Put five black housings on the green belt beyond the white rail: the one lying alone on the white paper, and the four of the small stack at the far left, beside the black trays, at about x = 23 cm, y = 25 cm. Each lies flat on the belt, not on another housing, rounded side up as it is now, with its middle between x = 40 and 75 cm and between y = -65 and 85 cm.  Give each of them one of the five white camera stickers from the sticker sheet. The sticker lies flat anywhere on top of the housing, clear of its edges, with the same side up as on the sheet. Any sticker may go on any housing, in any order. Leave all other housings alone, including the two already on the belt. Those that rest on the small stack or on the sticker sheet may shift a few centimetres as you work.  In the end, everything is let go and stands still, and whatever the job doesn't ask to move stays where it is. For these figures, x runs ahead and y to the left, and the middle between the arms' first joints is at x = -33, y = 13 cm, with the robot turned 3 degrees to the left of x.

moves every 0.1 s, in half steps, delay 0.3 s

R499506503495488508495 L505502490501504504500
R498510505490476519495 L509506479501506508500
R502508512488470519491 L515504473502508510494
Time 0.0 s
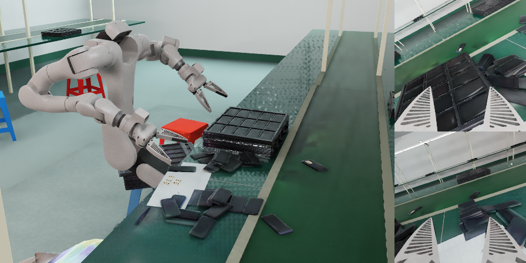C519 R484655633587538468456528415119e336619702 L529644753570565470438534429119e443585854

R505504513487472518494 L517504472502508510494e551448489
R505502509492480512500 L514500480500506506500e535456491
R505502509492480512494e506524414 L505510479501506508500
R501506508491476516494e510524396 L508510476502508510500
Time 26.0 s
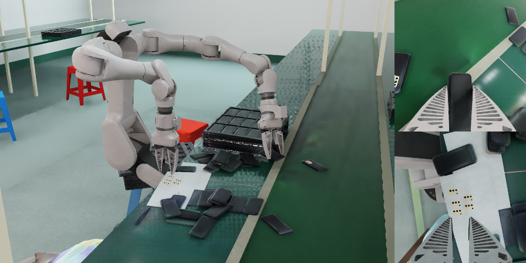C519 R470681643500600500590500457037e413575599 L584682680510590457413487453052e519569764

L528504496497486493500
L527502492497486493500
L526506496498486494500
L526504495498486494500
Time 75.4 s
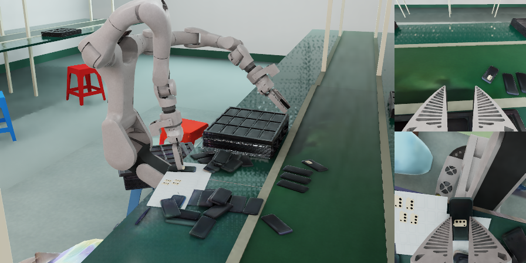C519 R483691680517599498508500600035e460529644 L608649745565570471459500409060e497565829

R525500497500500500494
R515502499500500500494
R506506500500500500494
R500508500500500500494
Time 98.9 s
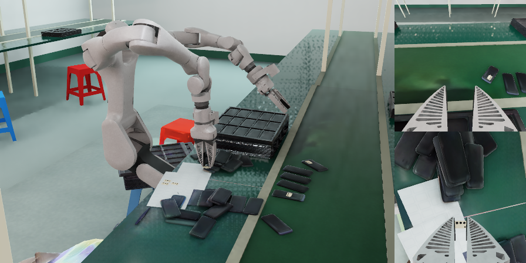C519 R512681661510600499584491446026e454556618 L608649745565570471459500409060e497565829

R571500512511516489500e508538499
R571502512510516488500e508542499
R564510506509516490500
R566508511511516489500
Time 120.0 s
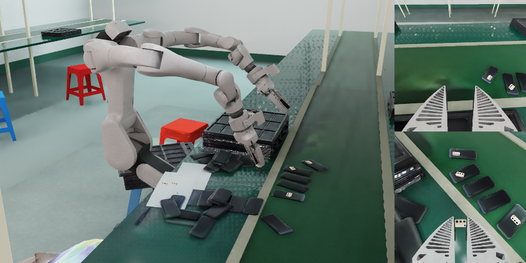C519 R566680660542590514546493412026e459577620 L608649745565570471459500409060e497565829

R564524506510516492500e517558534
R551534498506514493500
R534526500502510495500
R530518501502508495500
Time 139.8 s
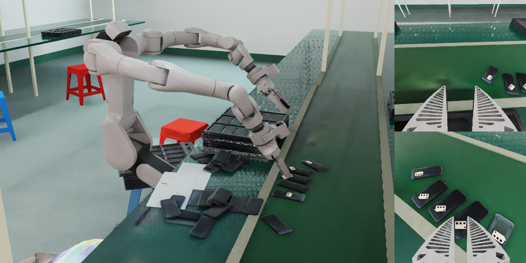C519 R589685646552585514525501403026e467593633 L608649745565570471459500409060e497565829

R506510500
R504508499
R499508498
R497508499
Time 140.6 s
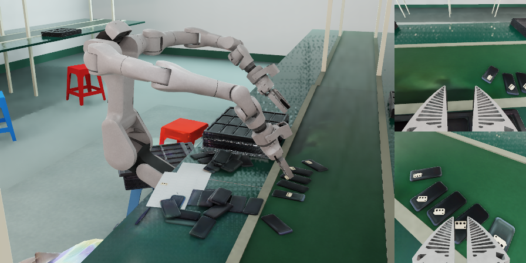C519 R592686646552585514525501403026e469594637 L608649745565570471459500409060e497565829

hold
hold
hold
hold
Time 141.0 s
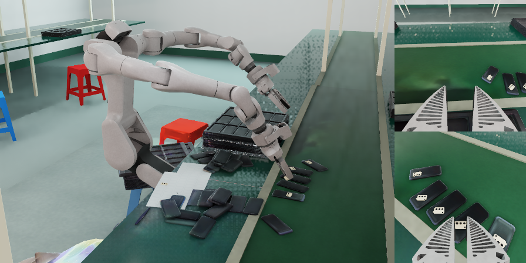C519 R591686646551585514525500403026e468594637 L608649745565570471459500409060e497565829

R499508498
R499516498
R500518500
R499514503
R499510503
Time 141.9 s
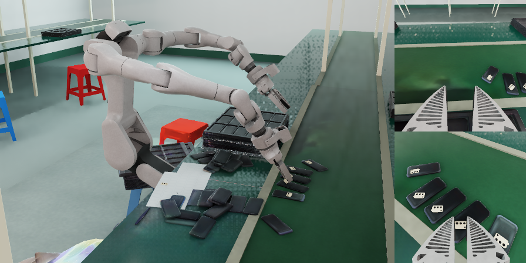C519 R591690645551585513525500403026e468596638 L608649745565570471459500409060e497565829

hold
hold
hold
R500496500
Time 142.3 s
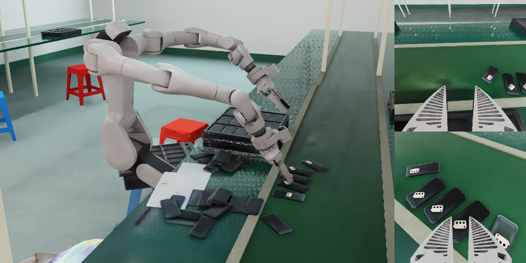C519 R591690645551585513525500403034e468596638 L608649745565570471459500409060e497565829

R500494500
R500496500500500500495
R502500499500500500495
R502502499500500500494
R500504500500500500494
R500508500500500500494
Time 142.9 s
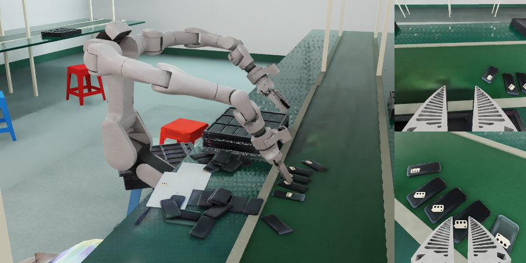C519 R591690646551585513525500403030e468596638 L608649745565570471459500409060e497565829

R500508500500500500494
R500508500500500500494
R500506500500500500494
R500504500498500501494
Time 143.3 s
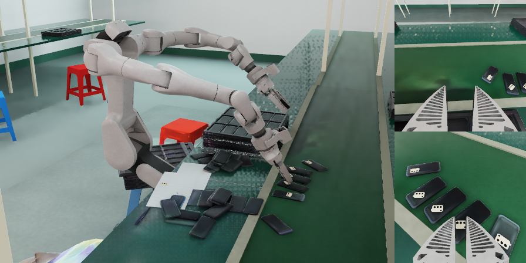C519 R591691646551585513525500403020e469597639 L608649745565570471459500409060e497565829

R500502500498500501494
R499492498500500500507
R497486497500500500510
R486470492500500500521
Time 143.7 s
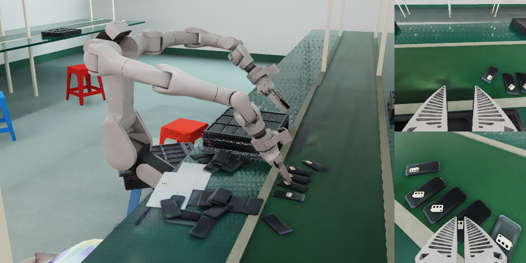C519 R591691646551585513525500403011e469597639 L608649745565570471459500409060e497565829

R476456492500500500516
R484464491500502500509
R496480495
R503492501
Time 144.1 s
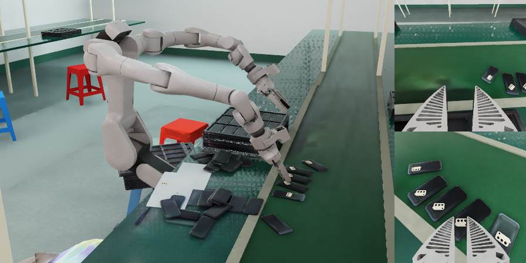C519 R589689646551585513526500403028e467595636 L608649745565570471459500409060e497565829

R503492501
R503492501
R503492503
R501496504
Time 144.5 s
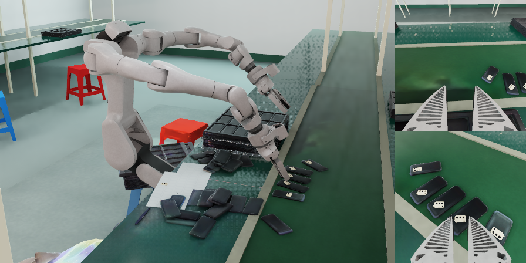C519 R587687644551585513525499403033e465593632 L608649745565570471459500409060e497565829

R501498502
hold
hold
R472494500499492503500
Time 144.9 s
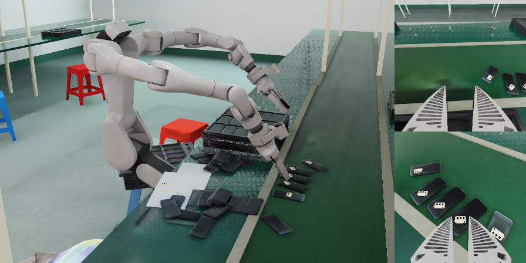C519 R587686645551585513525500403033e465592631 L608649745565570471459500409060e497565829

R442490500496486506500
R427488493492482507500
R427486489489482506500
R428486491489482506500
R427488489490482508500
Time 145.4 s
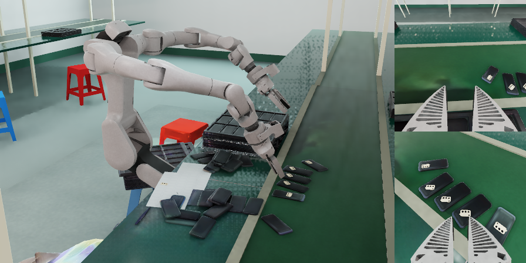C519 R580685646548587516531500405033e462589626 L608649745565570471459500409060e497565829

R428488491492482507500
R430488495492482507500e464488467
R428492495492484507500e463492471
R422498497493484509500
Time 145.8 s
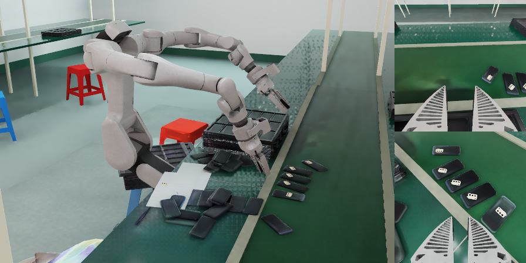C519 R566682646541590516543496410033e455583617 L608649745565570471459500409060e497565829

R423500495492482507500
R428494495491482505500
R426496496492482507500
R426496496492482507500
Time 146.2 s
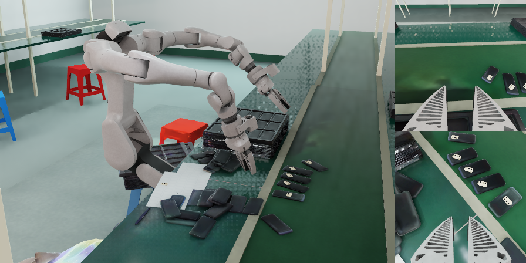C519 R551681646534593516554495416033e448580611 L608649745565570471459500409060e497565829

R428498495492482507500e468496482
R428498495492482507500e468498482
R425502498493482509500
R423504499493482509500
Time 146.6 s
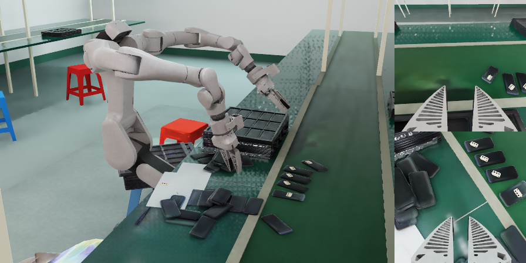C519 R535680646527595515566493425033e441576607 L608649745565570471459500409060e497565829

R428500497492482507500
R428500497491482505500
R428500497491482505500
R426502498492482507500
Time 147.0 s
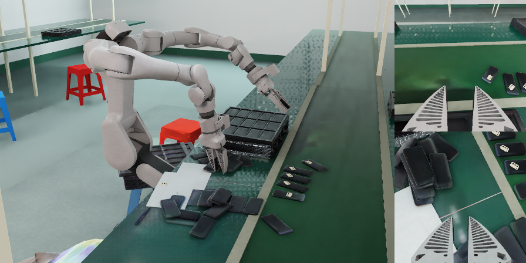C519 R519680646519597513575494434033e435574604 L608649745565570471459500409060e497565829

R429504499492484507500
R429506499492482507500
R428510497492482507500
R429510499494482507500
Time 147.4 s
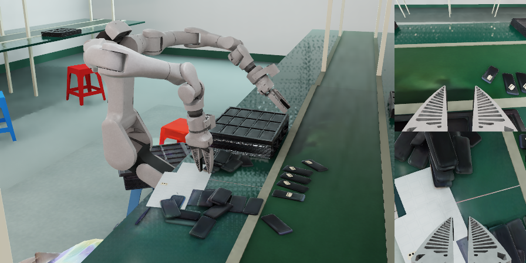C519 R506681646514598510582494443033e429572602 L608649745565570471459500409060e497565829

R430512501494482507500
R432514500492482507500
R434516499492482507500
R438516500494484507500
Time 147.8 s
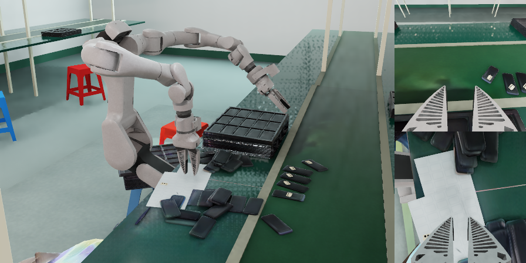C519 R491683646508599507589496454033e424571600 L608649745565570471459500409060e497565829

R458510501495490504500
R468508499497492503500
R469510497497490503500
R470508501497492503500
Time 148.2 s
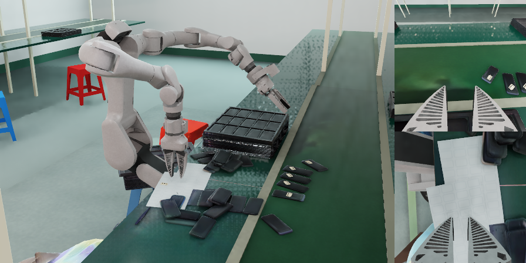C519 R479686647502600503593499464033e420570600 L608649745565570471459500409060e497565829

R479504501496494501500
R482506498
R484506497
R489504498e494488500
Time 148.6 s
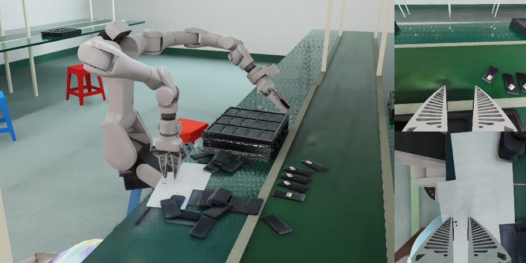C519 R472688647500600501595501469033e418570600 L608649745565570471459500409060e497565829

R497502497e498484501
R498500501
R494504500
R488504502
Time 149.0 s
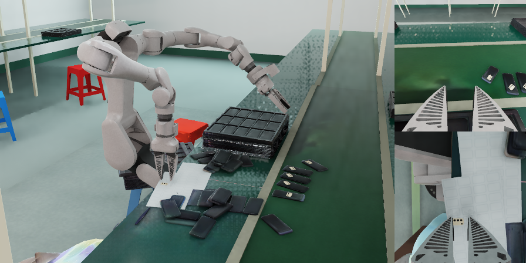C519 R469689646500600500595500470033e417570599 L608649745565570471459500409060e497565829

R487504500
R491504499
Re500488500
R503502497e503488501
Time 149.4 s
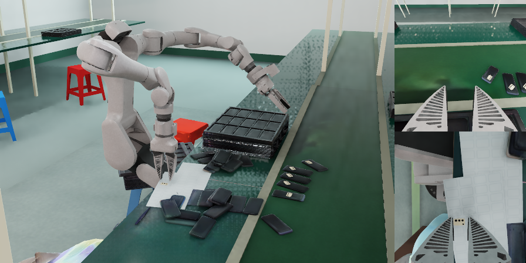C519 R468689647500600500595500470033e417569599 L608649745565570471459500409060e497565829

R504498499
hold
hold
hold
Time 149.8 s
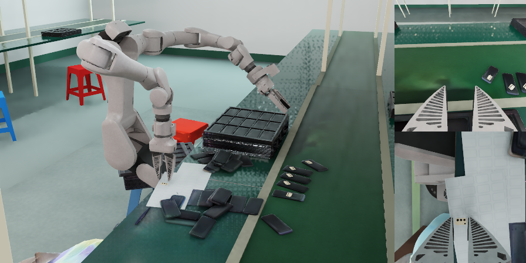C519 R468689647500600500595500470033e417568599 L608649745565570471459500409060e497565829

R499504498
R499506498500498500500
R501508497
R501508497500498500500
R501510497
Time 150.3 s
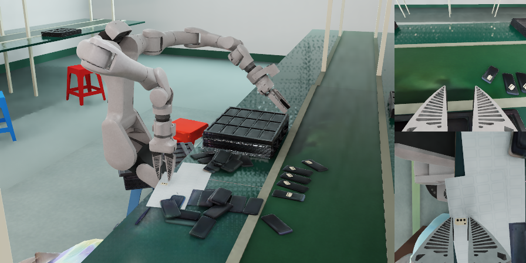C519 R467690647500600500595500470033e417568599 L608649745565570471459500409060e497565829

R497512499
R497510499e507492502
R499510498e507490502
R504504499
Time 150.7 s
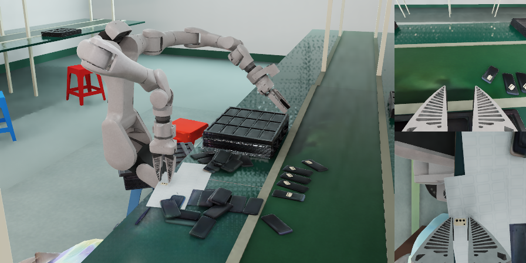C519 R468691646500600500596500471033e417568599 L608649745565570471459500409060e497565829

R502504499
R498506501
R498506501
R497506503
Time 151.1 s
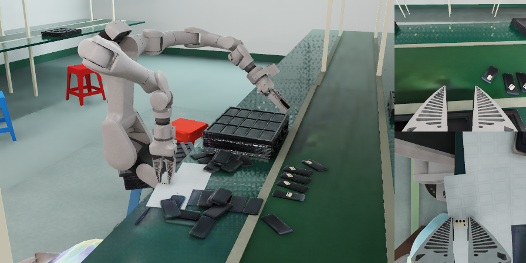C519 R468692646500600500596500471033e418567600 L608649745565570471459500409060e497565829

R497504503501500502495
R498502501501500502495
R498502501501500502494
R498502501500500500494
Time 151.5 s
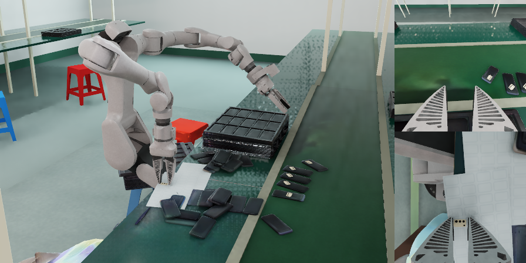C519 R468693646500600500596500471032e418567600 L608649745565570471459500409060e497565829

R498500501500500500494
R498500501500500500494
R500502500500500500494
R500502500500500500495
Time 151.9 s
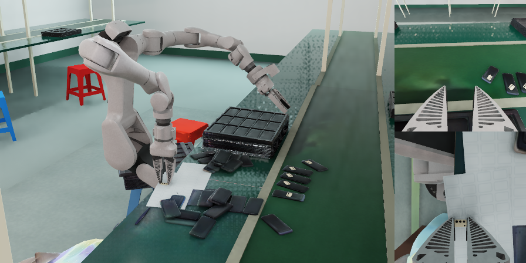C519 R468693646499600500596501471026e418567600 L608649745565570471459500409060e497565829

R500500500500500500495
R500500500500500500507
hold
hold
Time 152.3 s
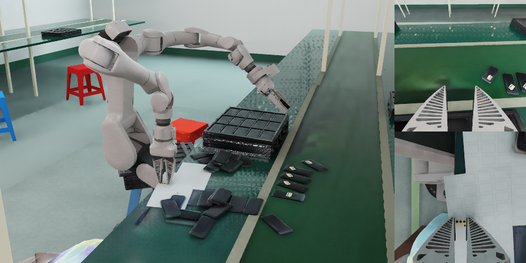C519 R468693646499600500596501471026e418567600 L608649745565570471459500409060e497565829

hold
R500500500496500501500
R500498500491500504500
R498500501487498505500
R496502500485498506500
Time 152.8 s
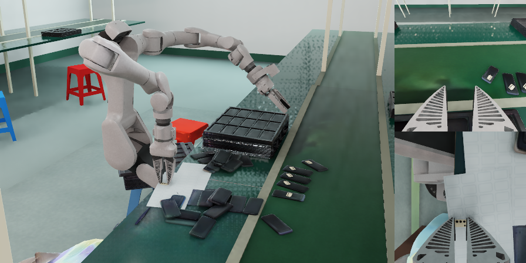C519 R468693646499600500596500471026e420567600 L608649745565570471459500409060e497565829

R493502498485500506500
R493502498485500506500e573490528
R494498500487500505500e567476530
R506490498488498502500
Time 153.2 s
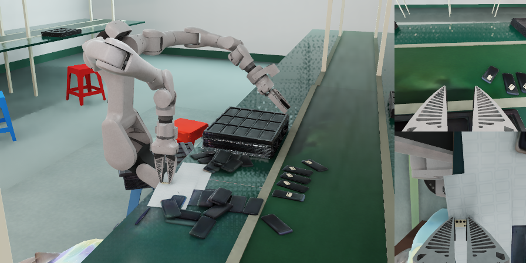C519 R469692646497599490596500471026e431568603 L608649745565570471459500409060e497565829

R504480499493498503500
R502476499
R500482500e513464512
R503488501e513470512
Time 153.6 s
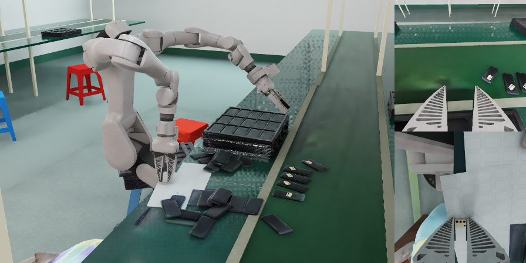C519 R468692646495598483596500471026e440566607 L608649745565570471459500409060e497565829

R511492500
R506494500
R505496502
R503496503
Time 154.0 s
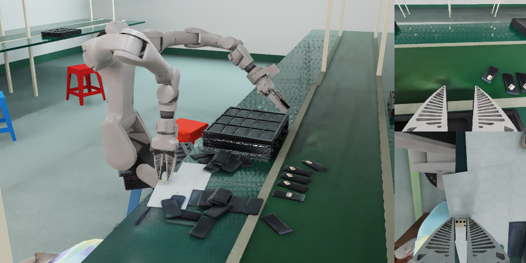C519 R467690646493598483596501471026e442562608 L608649745565570471459500409060e497565829

hold
hold
hold
hold
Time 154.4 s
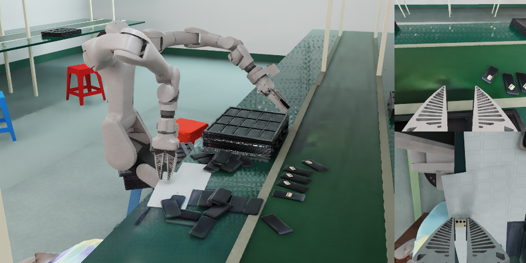C519 R468689646494598483596501472026e442562608 L608649745565570471459500409060e497565829

hold
R522486513501510497500
R544472526502518495500
R556470530504522494500e531470525
R554472531504524494500e530458529
R570468531503524490500
R570468531503522490500
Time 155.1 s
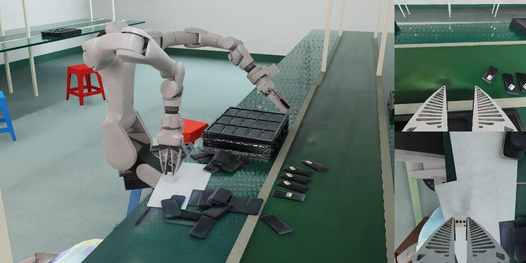C519 R473685650494599485593500463026e445560610 L608649745565570471459500409060e497565829

R568474534505522492500
R567476535505524492500e526462535
R567480537505524492500e527460539
R575480534503522490500
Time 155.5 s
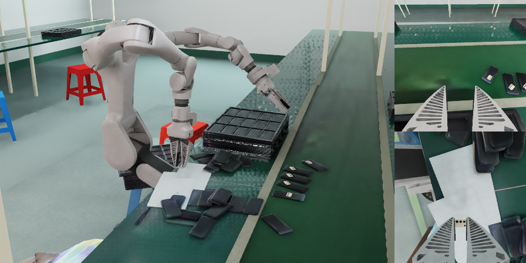C519 R484679657496599488585497448026e450554616 L608649745565570471459500409060e497565829

R570486533503522492500
R569490536503524492500
R568494539505524492500
R566498539505522492500
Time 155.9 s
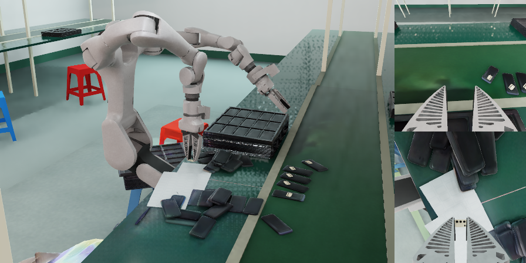C519 R497675665499600493575496434026e455549622 L608649745565570471459500409060e497565829

R566500539506522493500
R566502539504522494500
R566504539504522494500
R566506539506522493500
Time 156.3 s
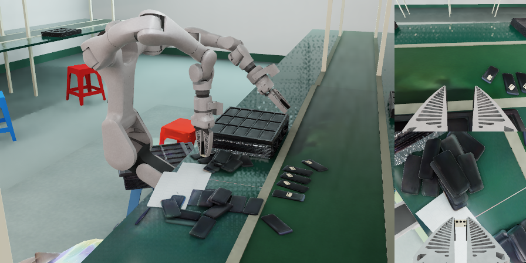C519 R511673673504600496561495421026e461549629 L608649745565570471459500409060e497565829

R565510537506524493500
R564512538503524492500
R563518536503524492500
R562522534504524494500e526542529
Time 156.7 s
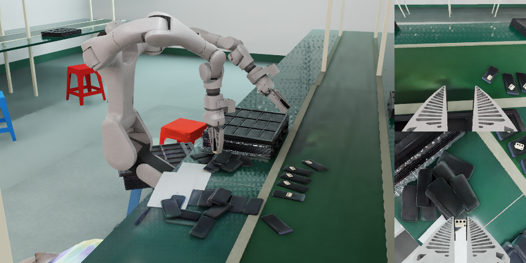C519 R523673680507600499549496413026e466551635 L608649745565570471459500409060e497565829

R561528532504524494500e526550529
R557530538506522493500
R555532539506522493500
R552530536505522496500
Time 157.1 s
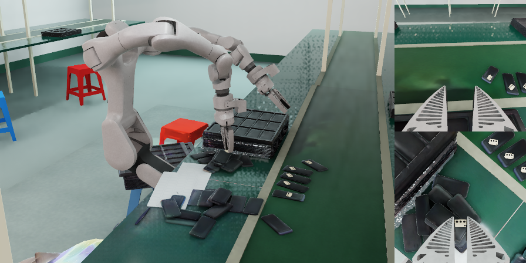C519 R537676688513599500530496405026e472558643 L608649745565570471459500409060e497565829

R534524523503514497500
R529522519503510497500e509546512
R528518517503512497500e506550511
R522524509502512499500
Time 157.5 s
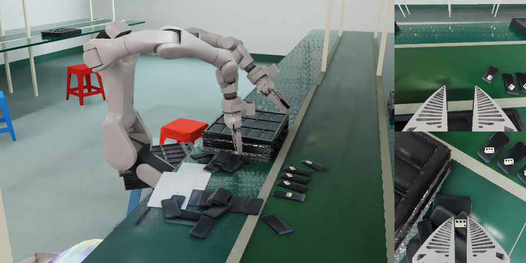C519 R547681694516599502518499402026e475565648 L608649745565570471459500409060e497565829

R516520509502508499500
R513514512
R512510510
R510508509e502532512
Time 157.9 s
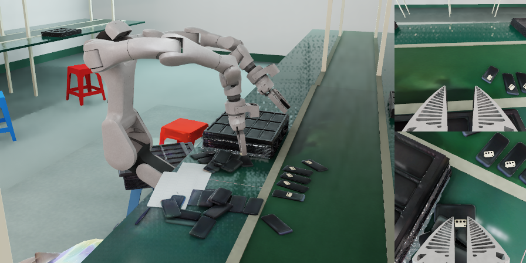C519 R552684697518598502510500401026e476572651 L608649745565570471459500409060e497565829

R505506507e500530504
R500514496
R506512498
R509508501
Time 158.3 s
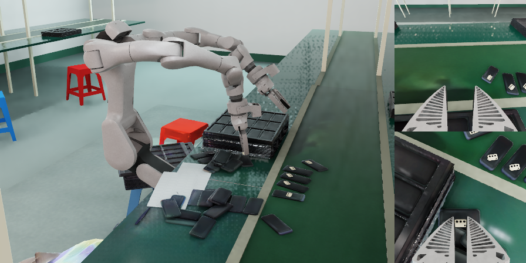C519 R554684700519598503510501401026e477576654 L608649745565570471459500409060e497565829

R508508503
R506506504
R503506501
R502504499e500512500
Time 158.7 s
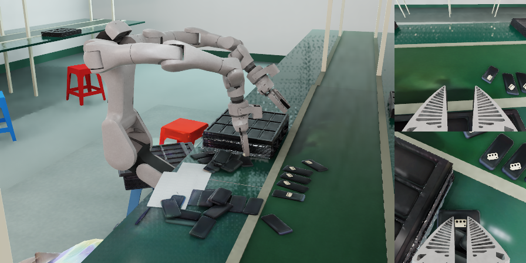C519 R556685700518598502509501400026e477579655 L608649745565570471459500409060e497565829

R501504497
R499506492
R502504493
R502504495
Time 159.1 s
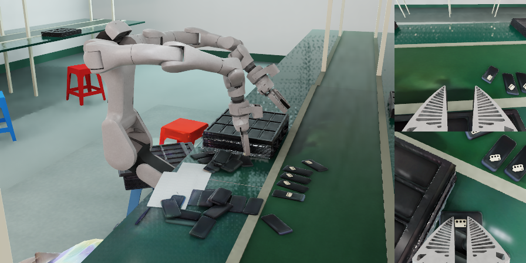C519 R556685701518598503510501401026e478580656 L608649745565570471459500409060e497565829

hold
hold
hold
hold
